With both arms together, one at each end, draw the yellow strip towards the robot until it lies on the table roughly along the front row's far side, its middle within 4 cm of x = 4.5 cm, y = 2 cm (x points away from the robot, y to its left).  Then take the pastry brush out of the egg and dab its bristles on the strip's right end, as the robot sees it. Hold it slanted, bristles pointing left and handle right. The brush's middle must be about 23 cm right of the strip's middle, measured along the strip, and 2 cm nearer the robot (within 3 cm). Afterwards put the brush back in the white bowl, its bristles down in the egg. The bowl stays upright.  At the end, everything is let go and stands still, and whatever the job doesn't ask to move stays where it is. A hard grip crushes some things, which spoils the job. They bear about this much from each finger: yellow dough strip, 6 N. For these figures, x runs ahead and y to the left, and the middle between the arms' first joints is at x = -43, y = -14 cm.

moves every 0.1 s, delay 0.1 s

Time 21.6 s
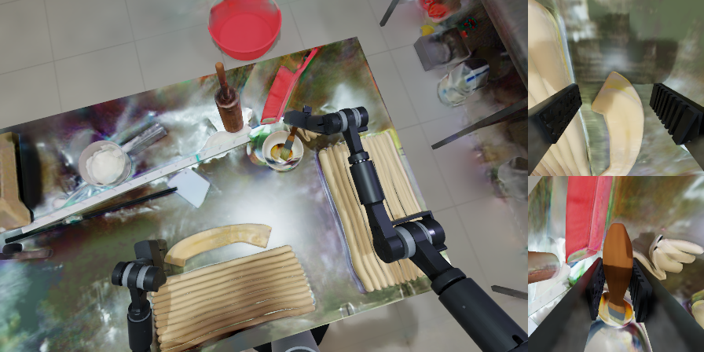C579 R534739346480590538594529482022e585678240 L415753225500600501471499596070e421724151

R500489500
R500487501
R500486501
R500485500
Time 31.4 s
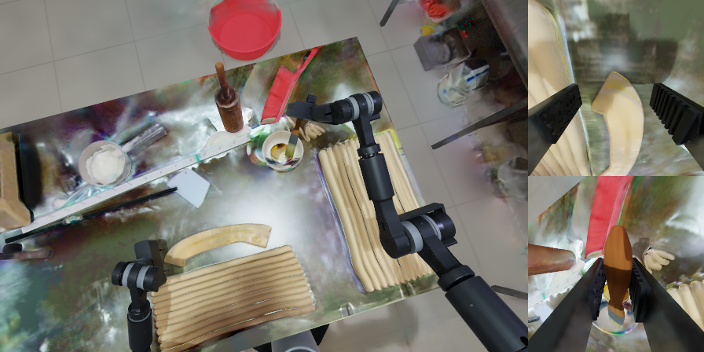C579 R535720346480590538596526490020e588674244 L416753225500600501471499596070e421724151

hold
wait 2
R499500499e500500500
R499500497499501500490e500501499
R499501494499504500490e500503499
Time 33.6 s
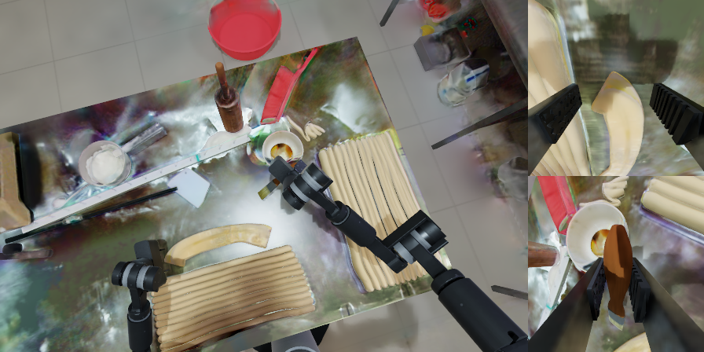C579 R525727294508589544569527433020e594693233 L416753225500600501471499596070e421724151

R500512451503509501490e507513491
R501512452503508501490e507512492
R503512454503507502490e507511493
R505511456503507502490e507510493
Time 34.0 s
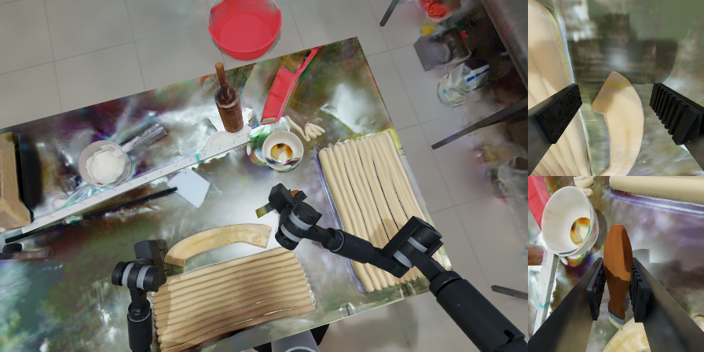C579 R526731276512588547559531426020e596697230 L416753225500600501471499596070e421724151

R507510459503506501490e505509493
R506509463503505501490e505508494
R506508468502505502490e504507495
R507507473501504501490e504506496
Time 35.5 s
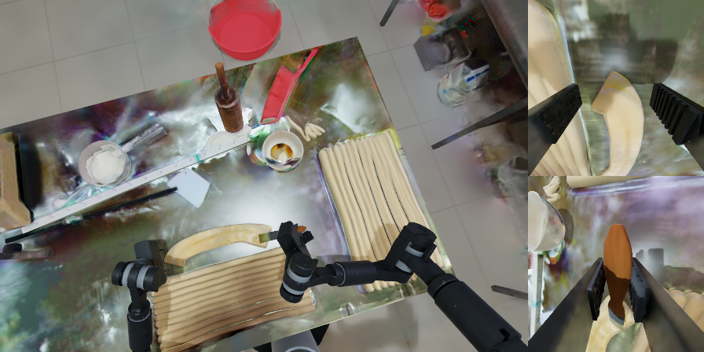C579 R531738251515585550547538420020e600703226 L416753225500600501471499596070e421724151

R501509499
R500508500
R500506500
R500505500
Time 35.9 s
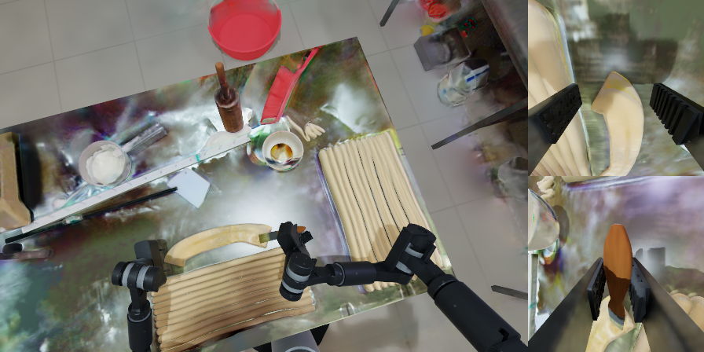C579 R531741251515585550547538420020e601705225 L415753225500600501471499596070e421724151

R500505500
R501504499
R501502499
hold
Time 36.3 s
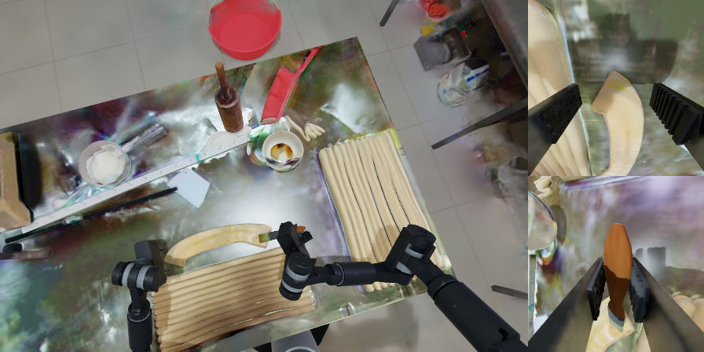C579 R531743251515585550546538420020e601705225 L416753225500600501471499596070e421724151

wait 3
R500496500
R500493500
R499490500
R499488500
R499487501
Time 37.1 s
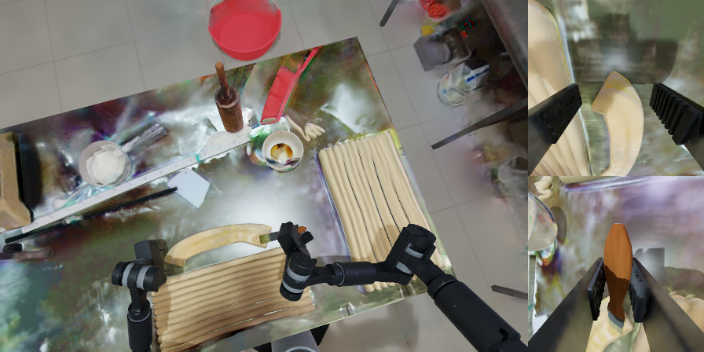C579 R532741250516586549547537420020e601705225 L416753225500600501471499596070e421724151

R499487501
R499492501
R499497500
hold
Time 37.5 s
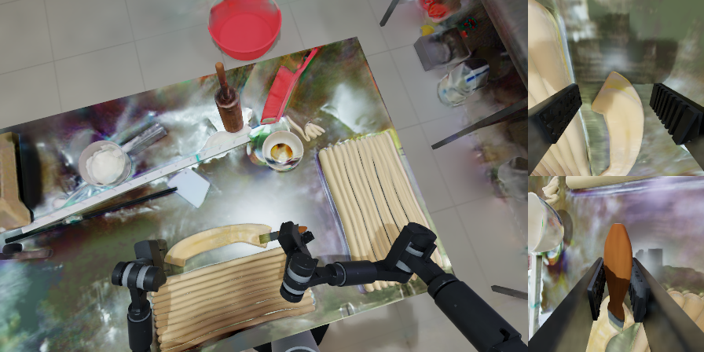C579 R532737251516585549547538420020e600703226 L416753225500600501471499596070e421724151

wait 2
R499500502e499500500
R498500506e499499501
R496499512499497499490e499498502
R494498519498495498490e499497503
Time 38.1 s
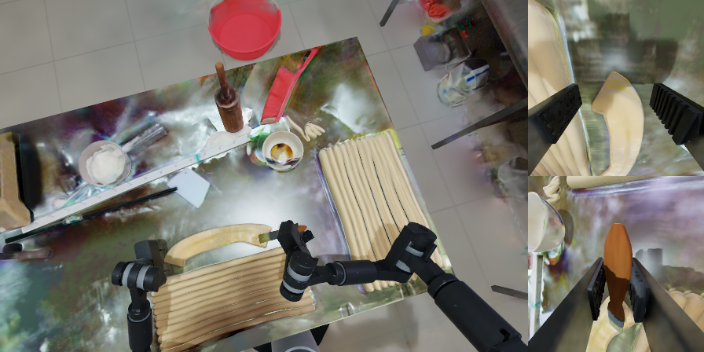C579 R531737252515586549548537421020e600703226 L416753225500600501471499596070e421724151

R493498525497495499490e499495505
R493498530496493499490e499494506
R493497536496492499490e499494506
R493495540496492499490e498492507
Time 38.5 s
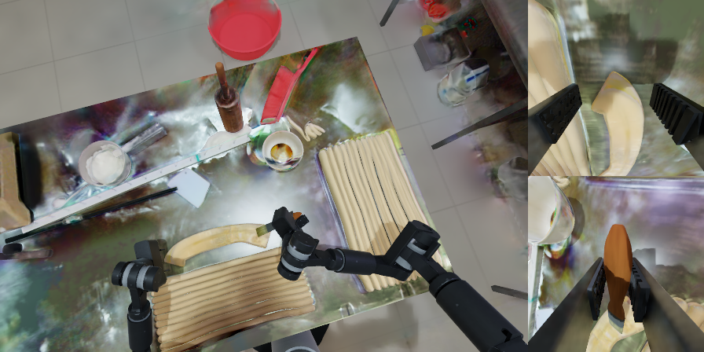C579 R527736263512588546558532425020e599701228 L416753225500600501471499596070e421724151

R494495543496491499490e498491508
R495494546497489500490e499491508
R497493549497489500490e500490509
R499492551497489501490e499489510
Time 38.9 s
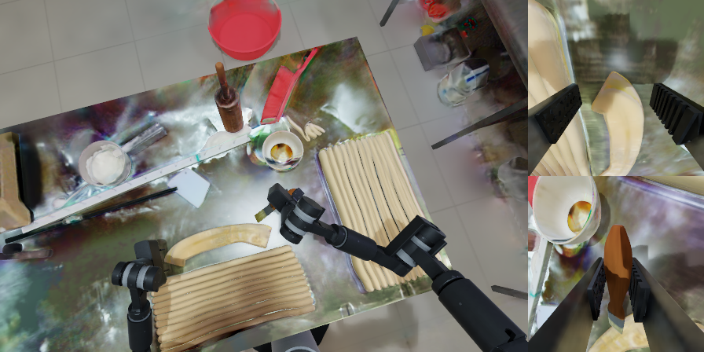C579 R524734282505590543571527435020e598697232 L416753225500600501471499596070e421724151

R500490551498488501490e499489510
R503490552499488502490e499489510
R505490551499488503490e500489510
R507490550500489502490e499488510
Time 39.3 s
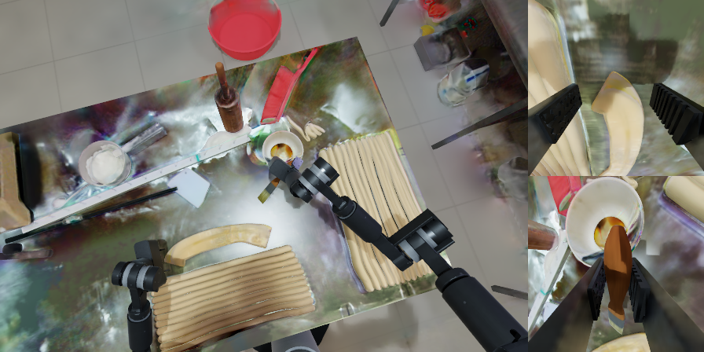C579 R523730304494591540582527450020e598693235 L416753225500600501471499596070e421724151

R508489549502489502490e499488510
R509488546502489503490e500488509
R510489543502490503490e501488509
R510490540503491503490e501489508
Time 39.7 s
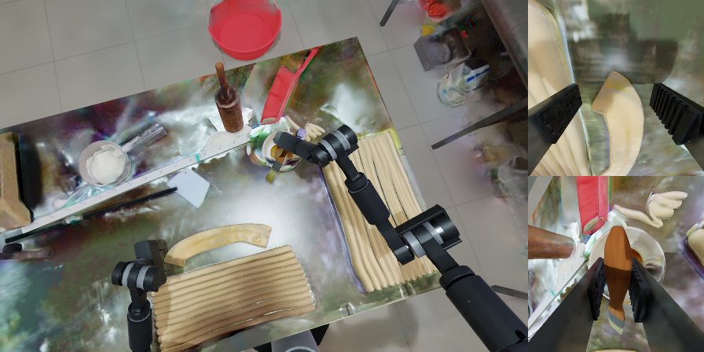C579 R526725327482590541590532470020e598687240 L416753225500600501471499596070e421724151

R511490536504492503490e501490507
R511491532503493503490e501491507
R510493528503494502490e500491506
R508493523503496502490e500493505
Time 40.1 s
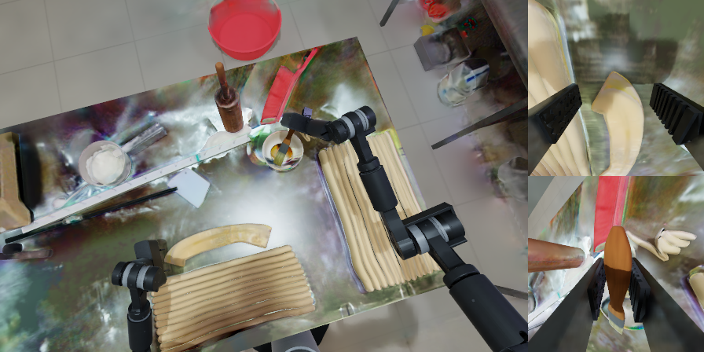C579 R530722341473586543592536483020e598684243 L416753225500600501471499596070e421724151

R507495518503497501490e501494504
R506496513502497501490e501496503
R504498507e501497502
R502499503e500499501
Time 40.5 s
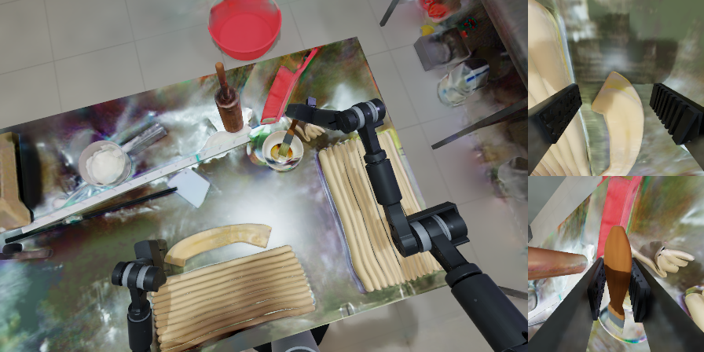C579 R532720346470585544592538488020e598682244 L416753225500600501471499596070e421724151

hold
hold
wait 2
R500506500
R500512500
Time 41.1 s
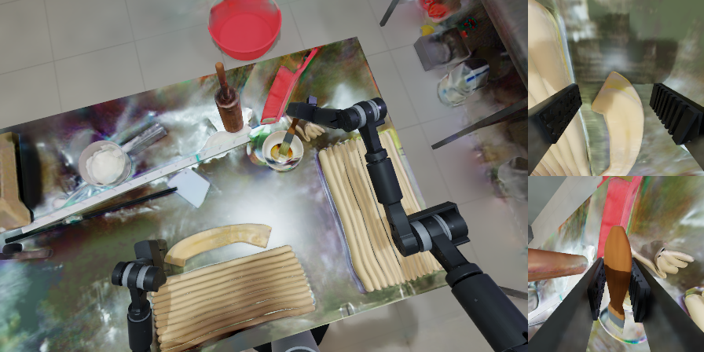C579 R532720347470584544591539488020e598682244 L416753225500600501471499596070e421724151

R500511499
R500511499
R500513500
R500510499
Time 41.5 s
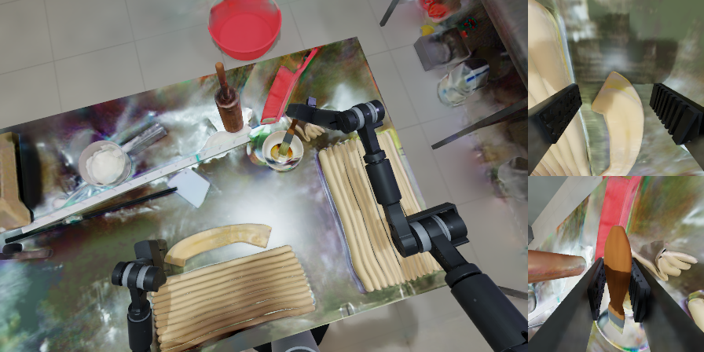C579 R532723348470584545591539488020e599683243 L416753225500600501471499596070e421724151

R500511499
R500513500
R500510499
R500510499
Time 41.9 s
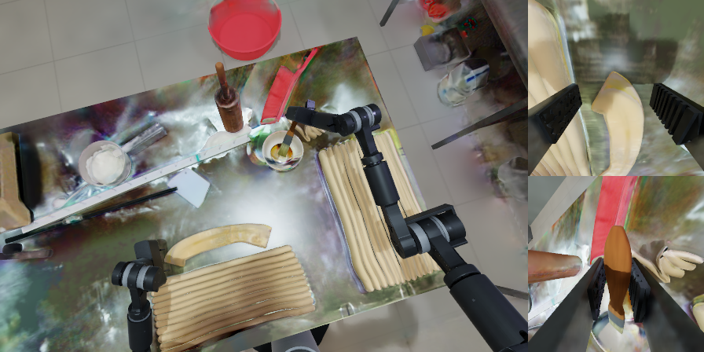C579 R533728347470584545591539488020e599684243 L416753225500600501471499596070e421724151

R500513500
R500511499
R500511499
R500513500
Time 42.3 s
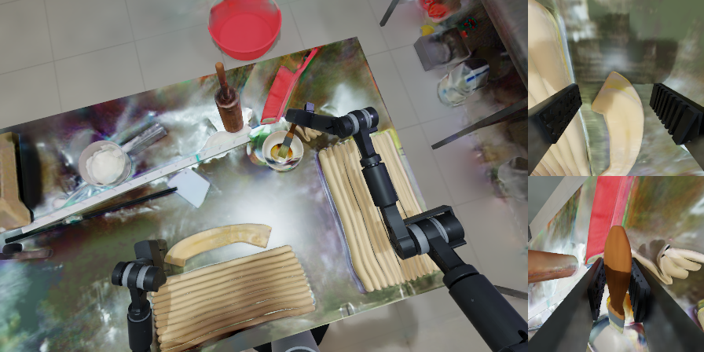C579 R533732347470584545591539488020e599685242 L416753225500600501471499596070e421724151

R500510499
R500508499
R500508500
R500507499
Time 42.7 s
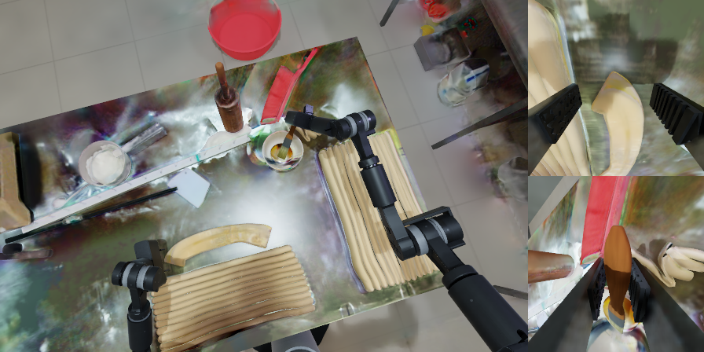C579 R533736347470584545591539488020e599686241 L416753225500600501471499596070e421724151

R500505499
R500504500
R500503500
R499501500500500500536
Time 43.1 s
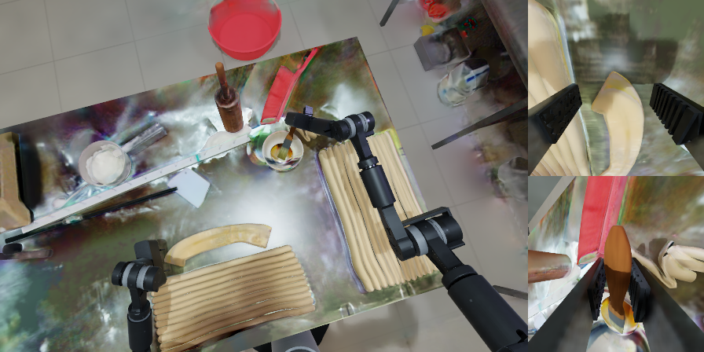C579 R533738347470584545591539488020e599687241 L416753225500600501471499596070e421724151

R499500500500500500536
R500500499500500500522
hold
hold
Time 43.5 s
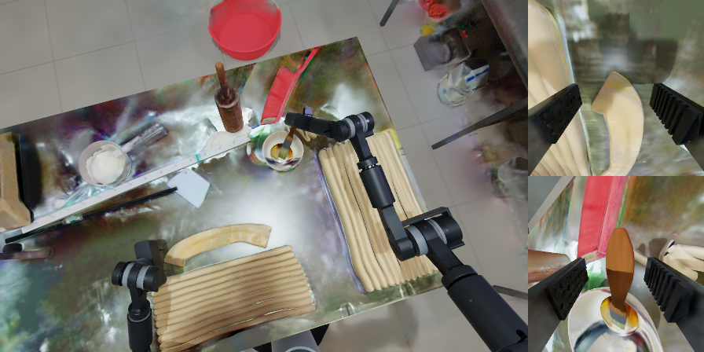C579 R532739347470584545591539488056e598687241 L416753225500600501471499596070e421724151

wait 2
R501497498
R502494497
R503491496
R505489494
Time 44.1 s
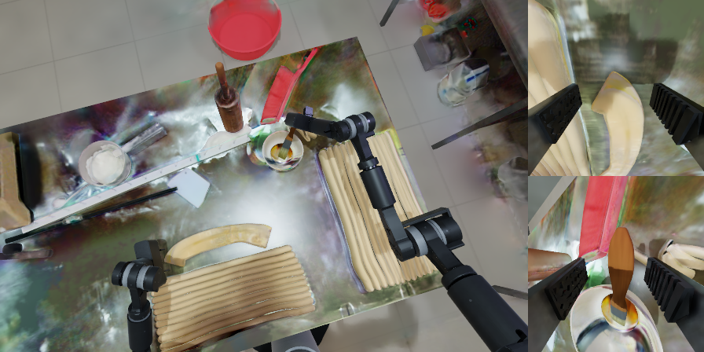C579 R533736346470584544591539488056e599688240 L416753225500600501471499596070e421724151

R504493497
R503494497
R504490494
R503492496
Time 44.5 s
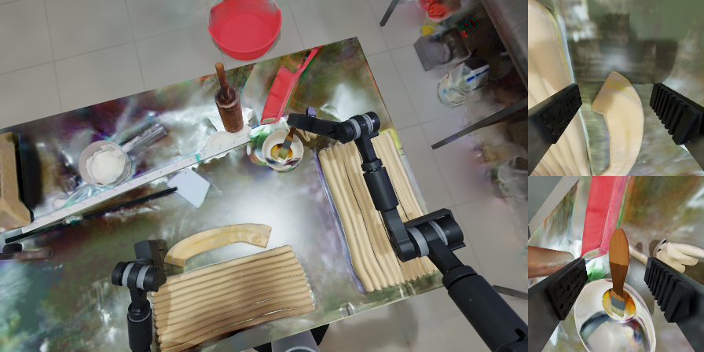C579 R534733344470584545591539488056e601689240 L416753225500600501471499596070e421724151

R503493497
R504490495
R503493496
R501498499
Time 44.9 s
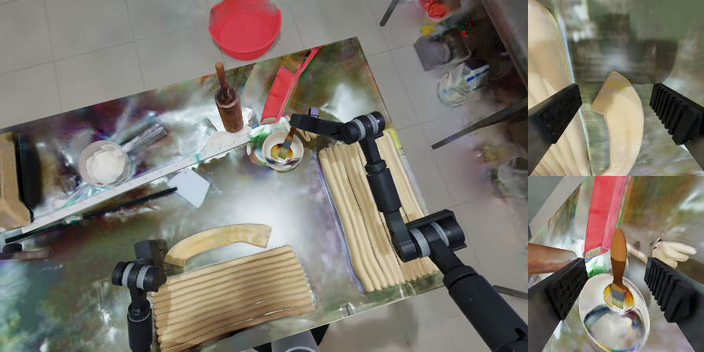C579 R536729342470584545591539488056e602691240 L416753225500600501471499596070e421724151

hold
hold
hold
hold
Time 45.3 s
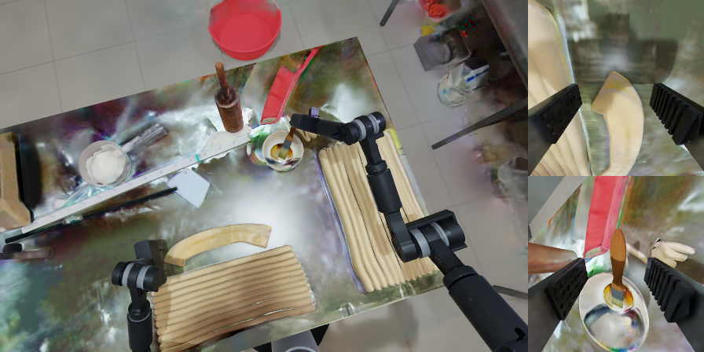C579 R536729342470584545591539488056e602691239 L416753225500600501471499596070e421724151

hold
hold
hold
hold
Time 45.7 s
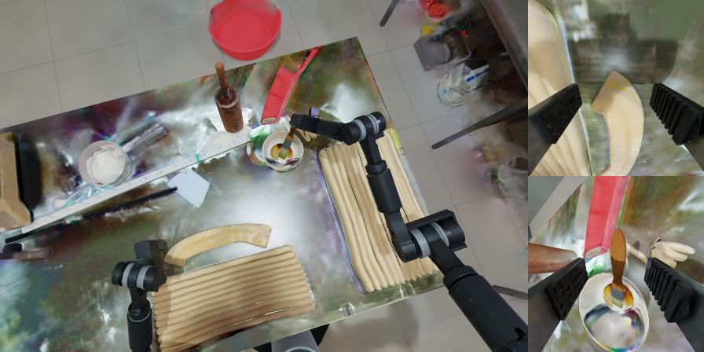C579 R536729342470584545591539488056e602691239 L416753225500600501471499596070e421724151

hold
hold
hold
hold
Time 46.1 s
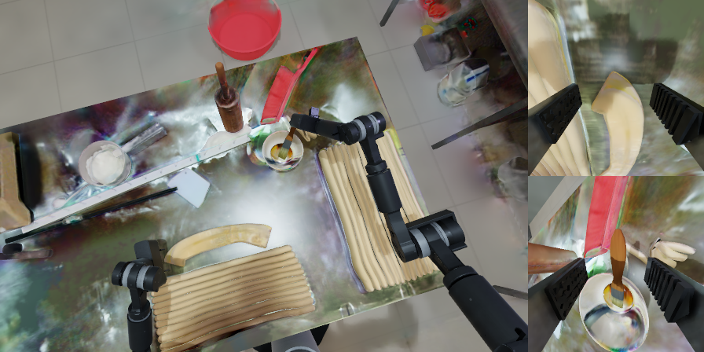C579 R536729342470584545591539488056e603691239 L416753225500600501471499596070e421724151

done
